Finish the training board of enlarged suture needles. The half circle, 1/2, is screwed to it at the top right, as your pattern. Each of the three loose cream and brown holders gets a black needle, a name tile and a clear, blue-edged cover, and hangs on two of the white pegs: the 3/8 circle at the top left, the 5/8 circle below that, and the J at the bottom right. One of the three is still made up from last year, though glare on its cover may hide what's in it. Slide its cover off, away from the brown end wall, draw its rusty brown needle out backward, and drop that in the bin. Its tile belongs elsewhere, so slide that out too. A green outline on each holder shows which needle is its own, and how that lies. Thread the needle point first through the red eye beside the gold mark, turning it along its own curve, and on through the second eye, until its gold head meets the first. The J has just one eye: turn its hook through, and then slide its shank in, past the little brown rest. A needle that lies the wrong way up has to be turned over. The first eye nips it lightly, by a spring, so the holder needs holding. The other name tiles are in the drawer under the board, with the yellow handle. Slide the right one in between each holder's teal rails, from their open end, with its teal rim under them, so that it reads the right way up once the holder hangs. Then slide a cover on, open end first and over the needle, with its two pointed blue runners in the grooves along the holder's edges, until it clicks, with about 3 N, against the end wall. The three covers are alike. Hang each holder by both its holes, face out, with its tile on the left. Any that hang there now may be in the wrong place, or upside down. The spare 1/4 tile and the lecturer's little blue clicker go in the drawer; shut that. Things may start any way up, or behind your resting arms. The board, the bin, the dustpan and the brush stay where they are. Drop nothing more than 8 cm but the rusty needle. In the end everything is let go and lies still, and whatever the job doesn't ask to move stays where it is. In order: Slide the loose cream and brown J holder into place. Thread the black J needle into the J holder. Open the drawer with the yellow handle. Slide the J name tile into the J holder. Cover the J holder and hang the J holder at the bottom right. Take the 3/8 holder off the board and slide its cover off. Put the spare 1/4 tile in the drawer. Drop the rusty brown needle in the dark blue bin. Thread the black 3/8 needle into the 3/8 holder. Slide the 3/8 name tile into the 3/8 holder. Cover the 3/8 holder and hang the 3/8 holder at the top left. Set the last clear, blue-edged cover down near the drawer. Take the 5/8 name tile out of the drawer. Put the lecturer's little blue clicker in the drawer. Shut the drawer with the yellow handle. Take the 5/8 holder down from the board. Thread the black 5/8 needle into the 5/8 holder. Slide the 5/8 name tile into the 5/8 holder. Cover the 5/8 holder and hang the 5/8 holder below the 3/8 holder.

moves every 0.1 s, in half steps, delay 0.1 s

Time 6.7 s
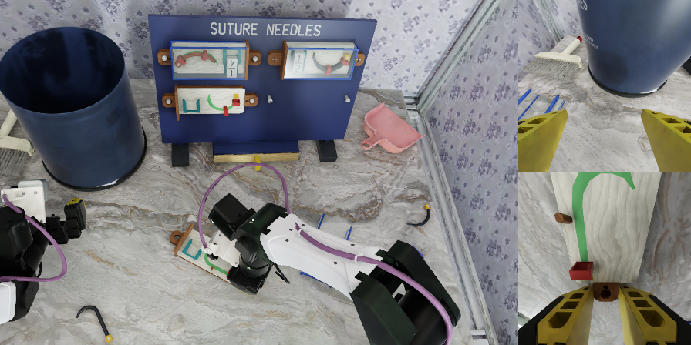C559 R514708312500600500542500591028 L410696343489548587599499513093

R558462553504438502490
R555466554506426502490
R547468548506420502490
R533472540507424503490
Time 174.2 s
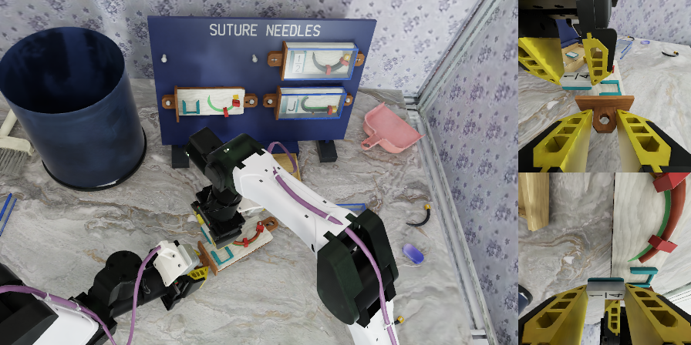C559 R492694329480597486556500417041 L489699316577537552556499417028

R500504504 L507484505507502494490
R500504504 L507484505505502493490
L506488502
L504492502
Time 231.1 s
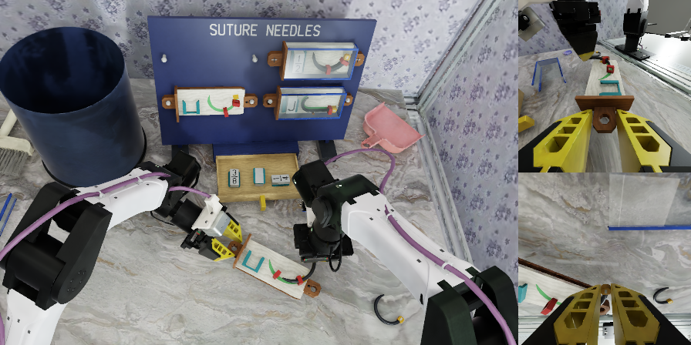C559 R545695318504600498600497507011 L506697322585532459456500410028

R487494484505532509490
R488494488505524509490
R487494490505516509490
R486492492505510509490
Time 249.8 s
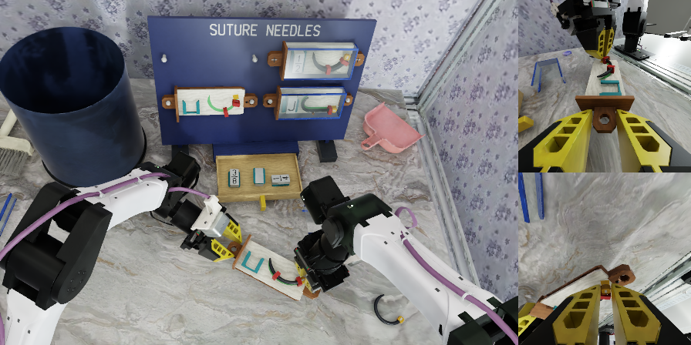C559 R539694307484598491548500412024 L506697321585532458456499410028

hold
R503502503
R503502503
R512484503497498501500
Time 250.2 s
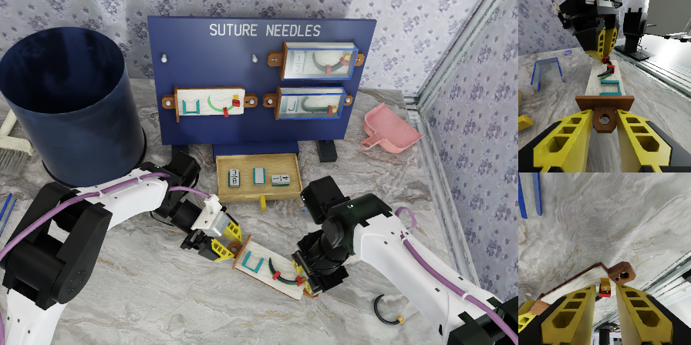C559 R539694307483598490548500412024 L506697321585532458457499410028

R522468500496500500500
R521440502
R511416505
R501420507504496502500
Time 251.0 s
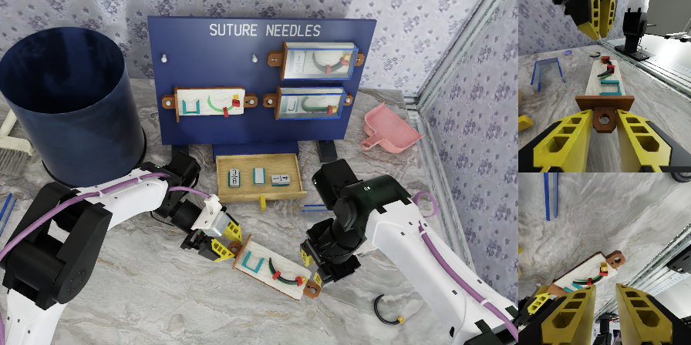C559 R541683307483598488547497412024 L506697321585532458457499410028

R499478506506498502500
R499478508507498503500
R498478510507498503500
R499482508507498503500
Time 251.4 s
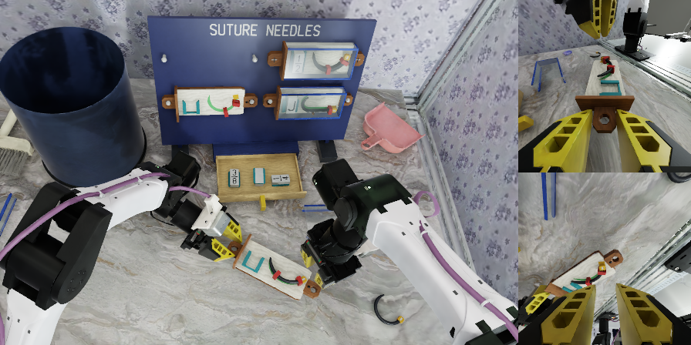C559 R541682307483598488548498412024 L506697322585532458457499410028

R500488504
R501496503
hold
hold
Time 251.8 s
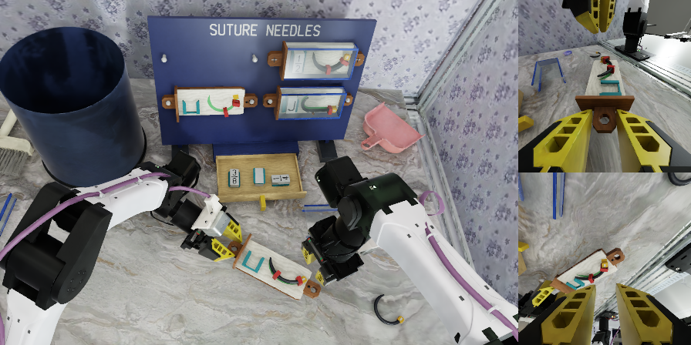C559 R541680308482598490548500412024 L506697322585532459456499410028

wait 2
R496502516503496497500
R491502531508492497500
R481502561516480494500
R473512584520470489500
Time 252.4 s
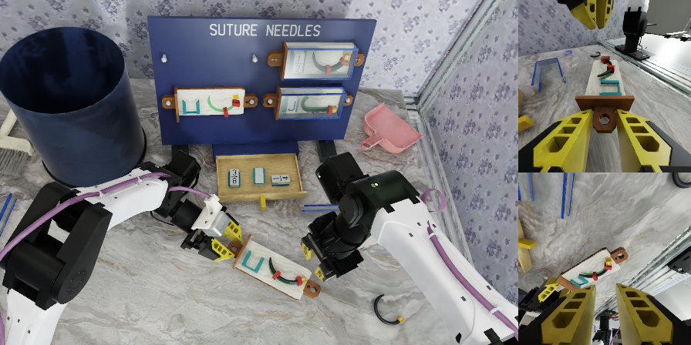C559 R540678310481598493550503413024 L506697322585532459456499410028

R458520619529454482507
R444524641539440480507
R429528661547430476508
R424532668550424474500
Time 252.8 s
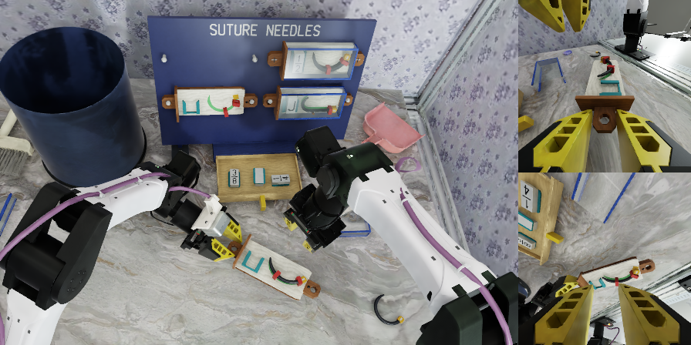C559 R533679326485599500567510426031 L506697322585532459456499410028

R420536662551424472500
R420540653550426469500
R422542637546432469500
R425542625543436470500
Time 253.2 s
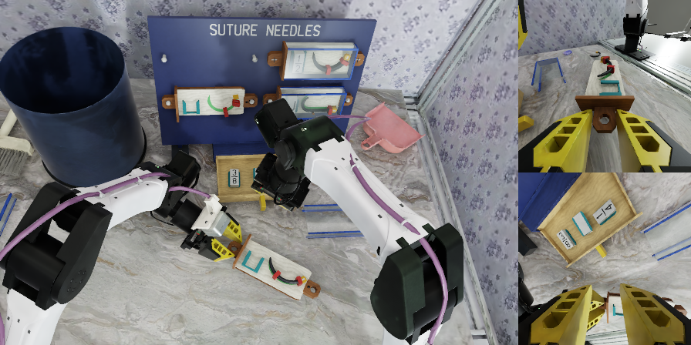C559 R520682347492598515590514458034 L506697322585532459456499410028

R432542608540444471500
R438540595538450473500
R444536581532458477500
R449534574528464479500
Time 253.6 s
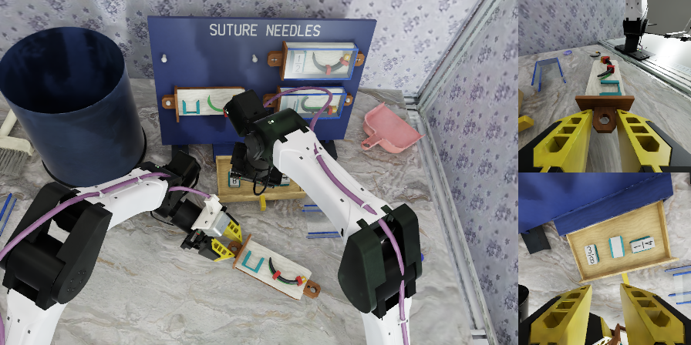C559 R511687360495596527599509487034 L506697322585532459456499410028

R460530559525474482500
R469528548521480485500
R476524536518488488500
R480522531515492491500
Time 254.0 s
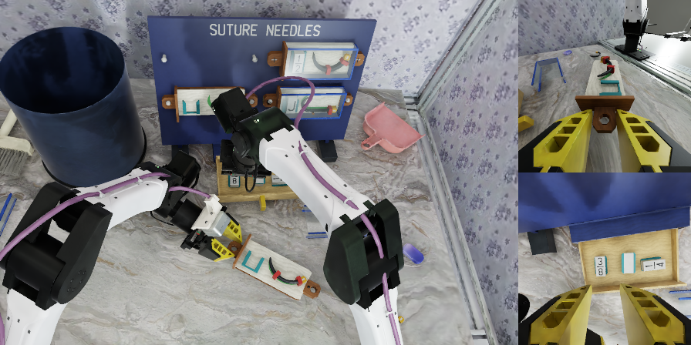C559 R506689365496595532600504501034 L506697322585532459456499410028

R481520529513496495500
R482522527513498495500
R483524525513500495500
R485524526511500494500
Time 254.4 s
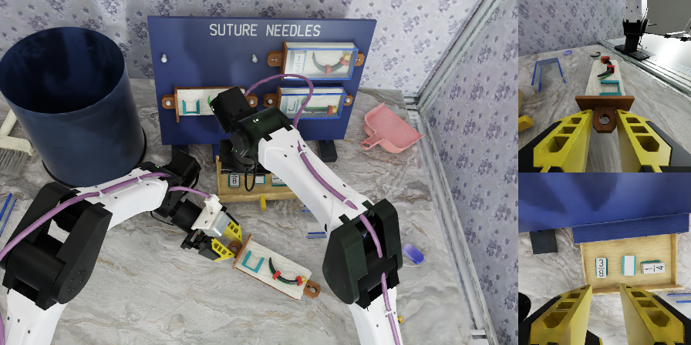C559 R506688366496594534600503503034 L506697322585532459456500410028

R486522522510500496500
R490512518507500499500
R495500513506500501500
R499494508
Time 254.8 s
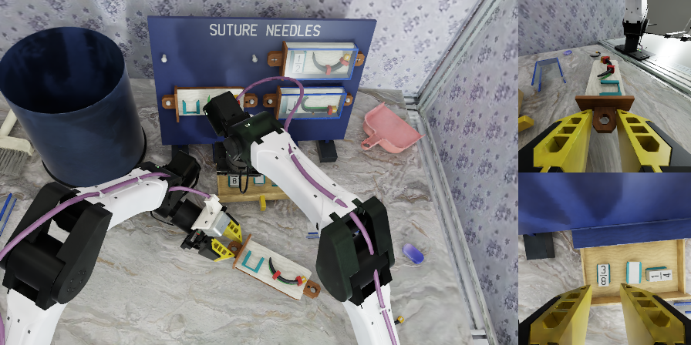C559 R504692368499593537600500504034 L506697322585532459456500410028

R499496502
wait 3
R496516500
R492534503501498503500
R490548502501498503506
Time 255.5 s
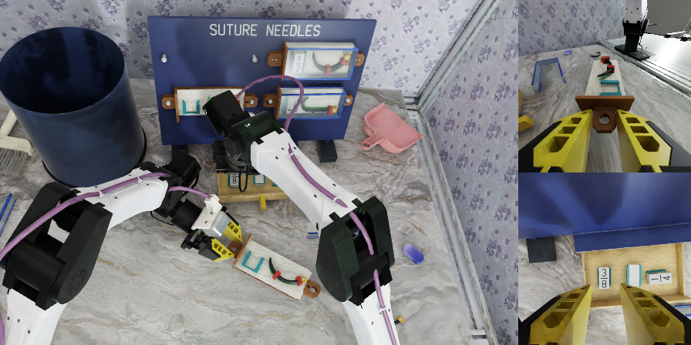C559 R504691369498592539600501504034 L506697322585532459456500410028

R495564496498498499506
R496558494
R496554494
R499550493
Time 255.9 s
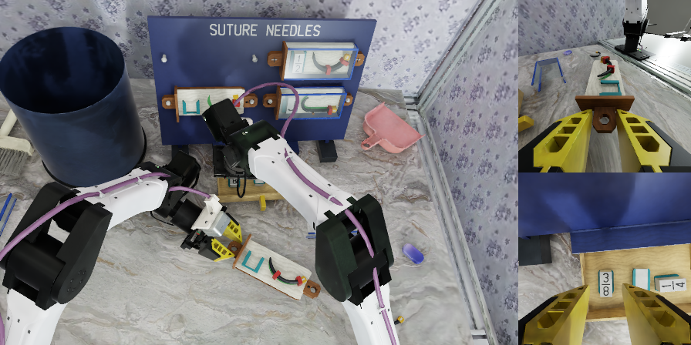C559 R503697370497592540600501504040 L506697322585532459456500410028

R501548492
R503538493
R503530493
R503524493494500498500
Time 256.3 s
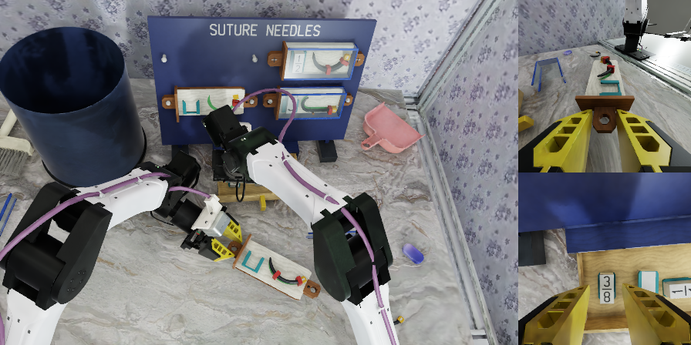C559 R503701370497591540600501505040 L506697322585532459456500410028

R504524491493500497500
R505524489493500497500
R504520491494500498500
R504512491
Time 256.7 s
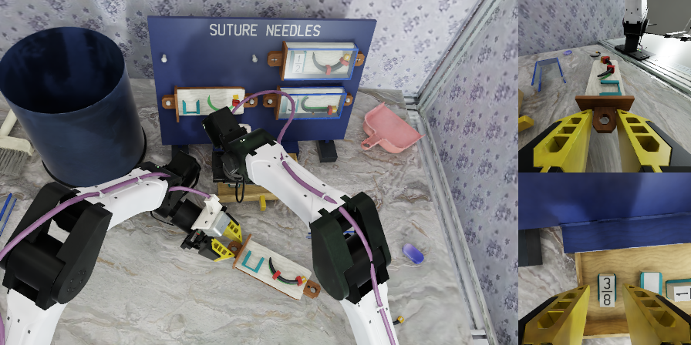C559 R503703370497592540600501505040 L506697322585532459456500410028

R504510491
R504510491
R503508493
R500504496
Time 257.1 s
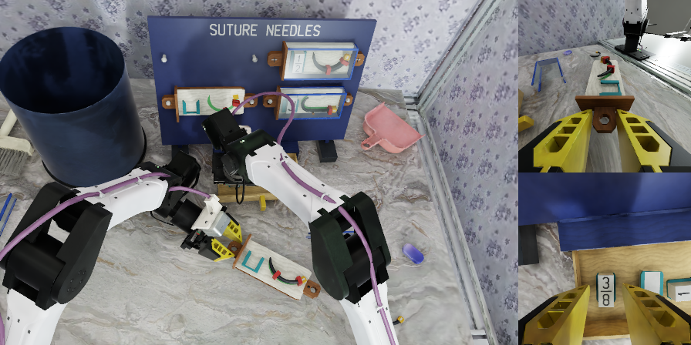C559 R503704369498592539600500505040 L506697322585532459456500410028

hold
hold
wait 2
R499502497498498499469
R499502497498498499469
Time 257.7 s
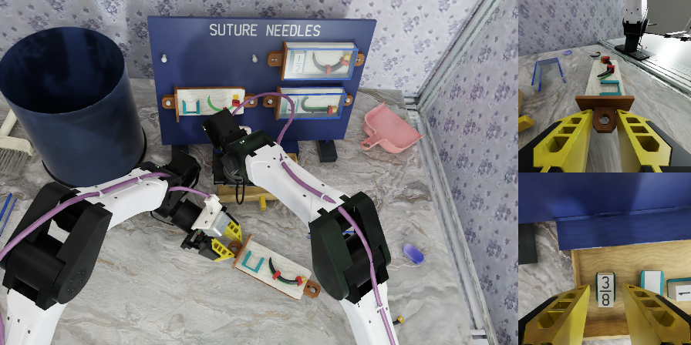C559 R503704369498592539600500505032 L506697322585532459456500410028

R501502498498500499484
R501500498497500501490
R501500498498500499490
R501500498498500499490
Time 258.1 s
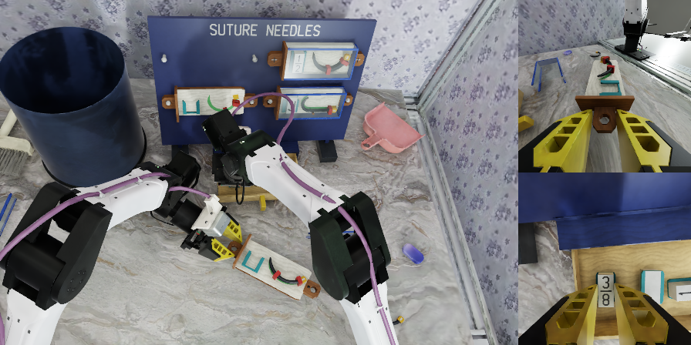C559 R503704369498592539600500505019 L506697322585532459456500410028

hold
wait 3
R502484496
R503470493496500498490
R503440493
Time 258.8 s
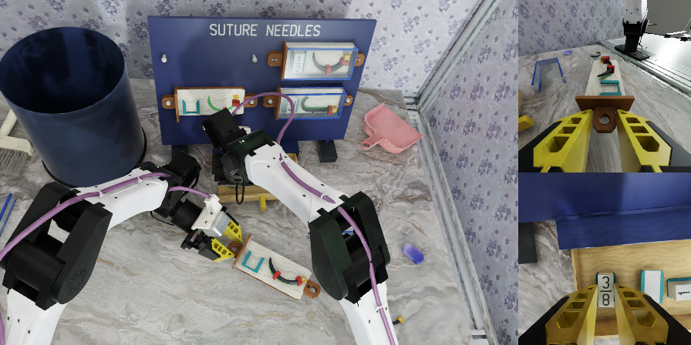C559 R503704369499593538600500505019 L506697322585532459456500410028

R502412494
R501408498
R502414496501500503490
R502434494
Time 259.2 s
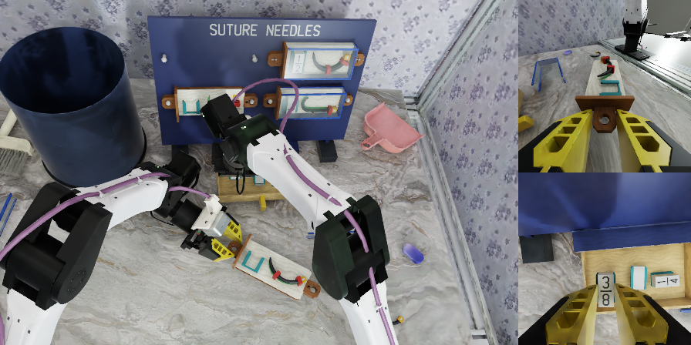C559 R503691369498593538600500505019 L506697322585532459456500410028

R502452496501500503490
R502472496
R501482498
R500484500
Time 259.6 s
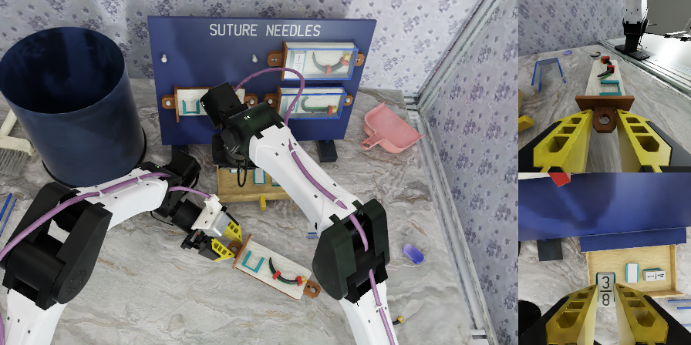C559 R503687369499593537600499505019 L506697322585532459456500410028

R498484504
R503472493504502502490
R510458481502504501490
R520430458500510500490
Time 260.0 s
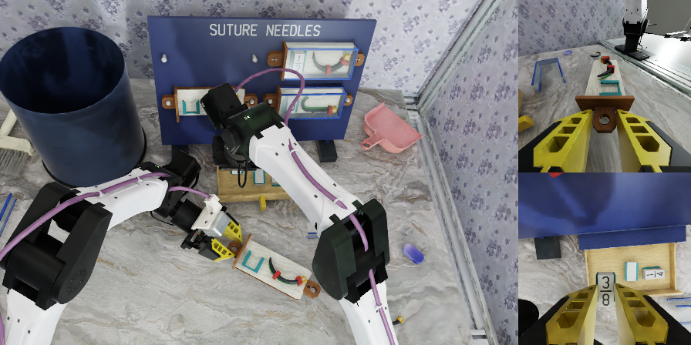C559 R504688368500594535600498505019 L506697322585532459456500410028

R528398438502518501490
R533372427506526502490
R538356425511530505490
R545376426512534503490
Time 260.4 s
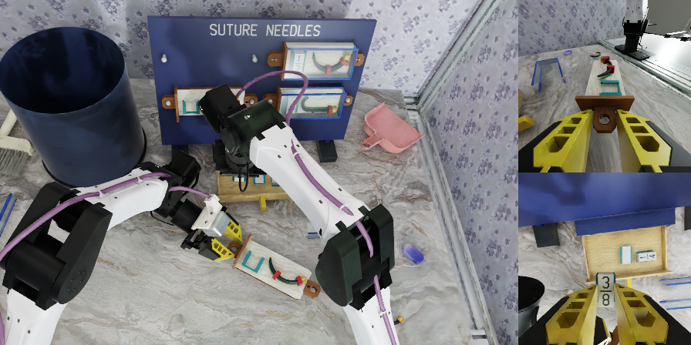C559 R505678358502595532600499498019 L506697322585532459456500410028

R550406428511536500490
R553446427509538499490
R553468427510538498490
R549488430512538498490
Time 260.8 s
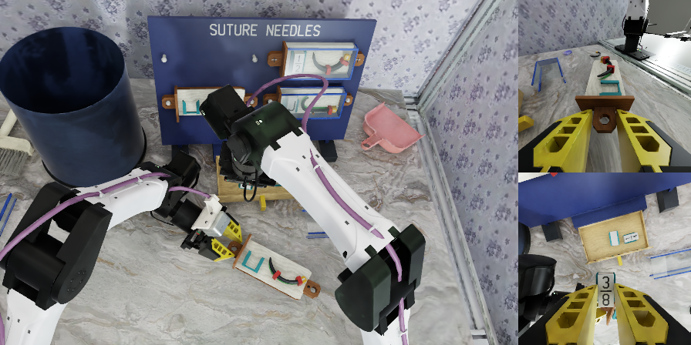C559 R509671348506595531599499486019 L506697322585532459456500410028

R544496438518538503490
R538514447522536505490
R532528455525536508490
R525534467527534509490
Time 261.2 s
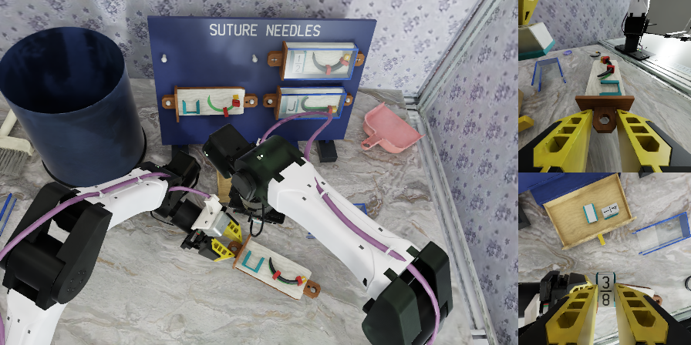C559 R516677333514595527596493472019 L506697322585532459456500410028

R521536476527534509490
R513530495526528511490
R508526508526522511490
R505512515524516510490
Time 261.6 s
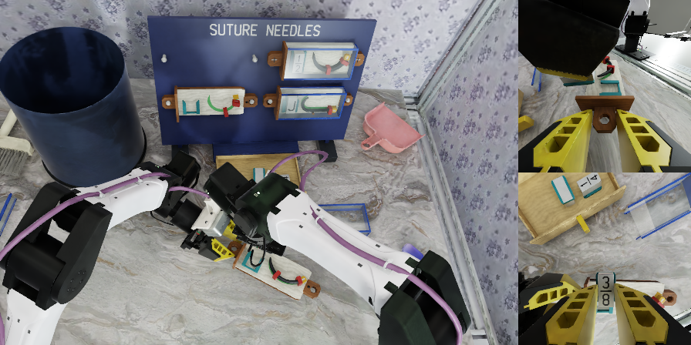C559 R519689326518595526592494461019 L506697322585532459456500410028

R504502517521510507490
R504486517521508507490
R505480515520506504490
R508478512516506503490
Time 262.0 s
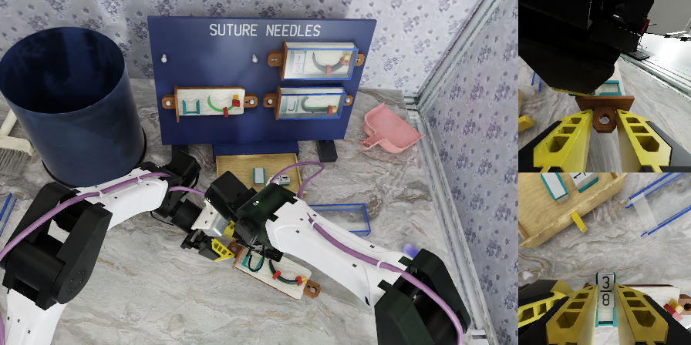C559 R519693326517595528590497457019 L506697322585532459456500410028

R508476512516504503490
R510474513516504503490
R510474513516504503490
R509476510514504502490
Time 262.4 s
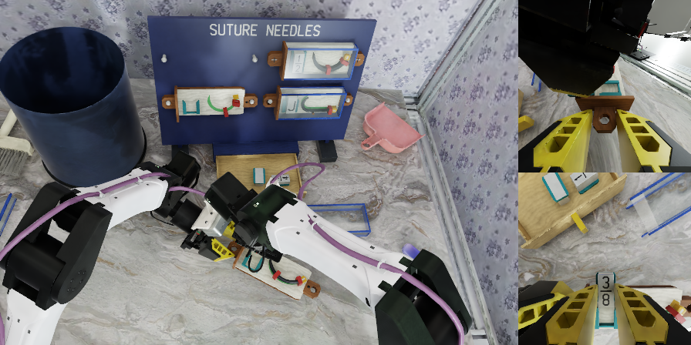C559 R519693327516594530590498457019 L506697322585532459456500410028

R505482509511504500490
R503494503
R502502501
hold
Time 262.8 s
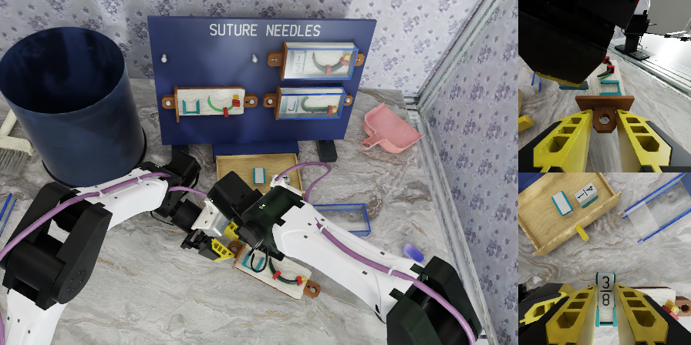C559 R520690328517592535589501455019 L506697322585532459456500410028

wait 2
R497508497
R495514496502498496490
R495520491
R493522491504500495490
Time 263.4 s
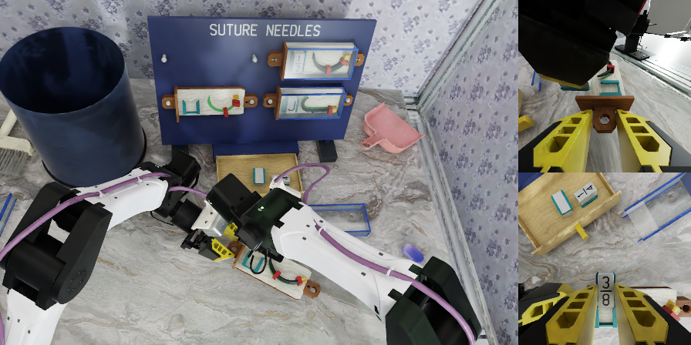C559 R520691327517592535590500455019 L506697322585532459456500410028

R493518491
R493514491
R498510495
R501508498
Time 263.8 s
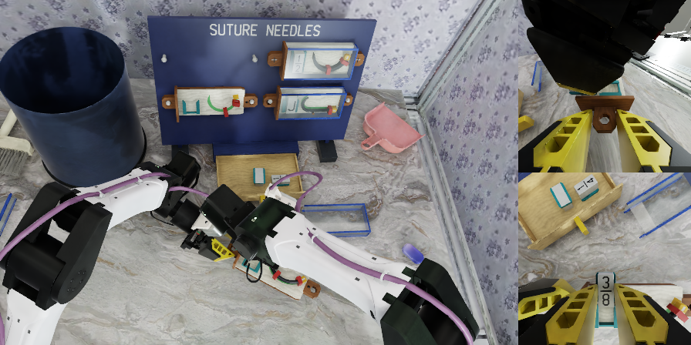C559 R519693325518591538590501456019 L506697322585532459456500410028

R502506501
R501504503
R502506501
R502506501
R500506500
R500506500
R500506500
R500504500
R500504500
R500504500
R500504500
hold
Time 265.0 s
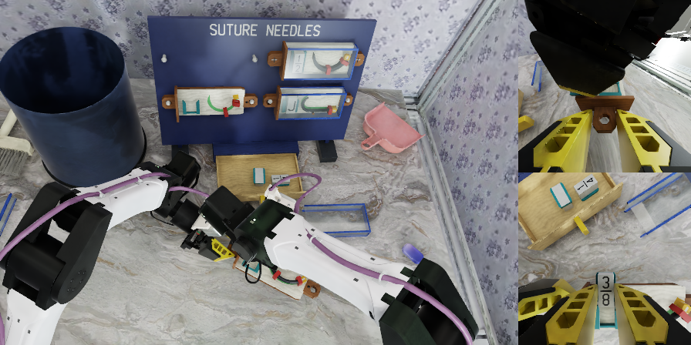C559 R519693325518591538589501455019 L506697322585532459456500410028

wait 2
R499502493
R498502488496500498490
R495502481
R496502474494498499490
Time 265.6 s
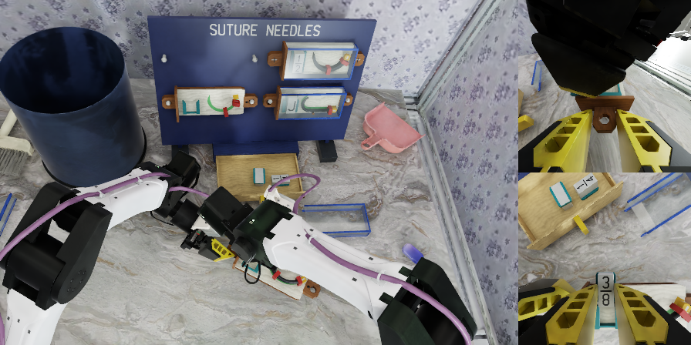C559 R518693325519591538589501455019 L506697322585533459456500410028

R494500469492498499490
R493500465491498501490
R488500458491498501490
R484500456490498502490
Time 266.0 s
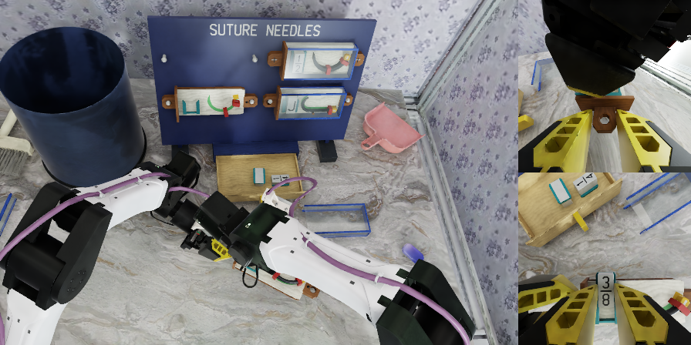C559 R518693323520590538589499455019 L506697322585533459456500410028

R485500459491500505490
R486500461491500505490
R486500461491498505490
R487500464489498506490
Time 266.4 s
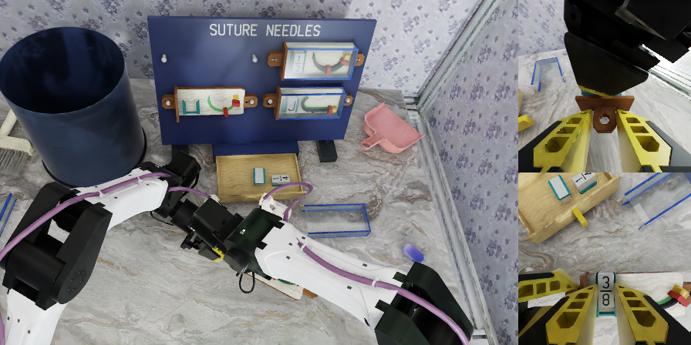C559 R517693321521590539589499454019 L506697322585533459456500410028

R489502469489496506490
R490502472489496506490
R490502472487494505490
R490502472487494505490
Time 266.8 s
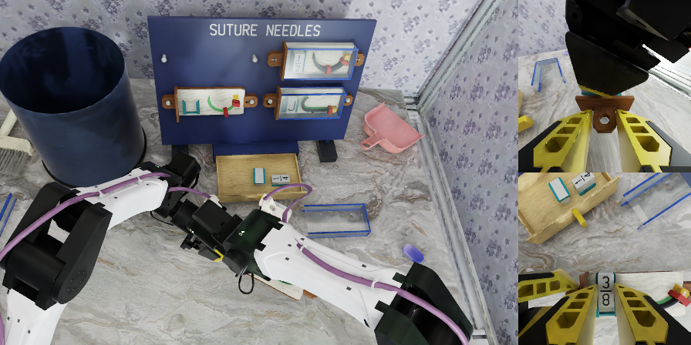C559 R517693321521590539588499453019 L506697321585532458456500410028

R490502472487494505490
R490502472489494506490
R490502472487494505490
R489502474489494506490
R491502475489496506490
R491502475489496506490
R495502485489496506490
R500502496491496507490
R503502503491496507490
R507502509490494504490
R507500509491496505490
R510498513
R504496506
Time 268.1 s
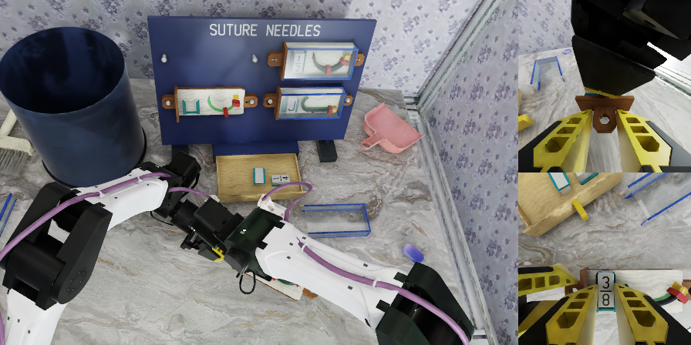C559 R516694320518592535590499457019 L506698322585533459456500410028

R503494499500500500490 L503496499
R501494492 L503496499
R499494487 L501496498
R497494481502504501490 L501496498
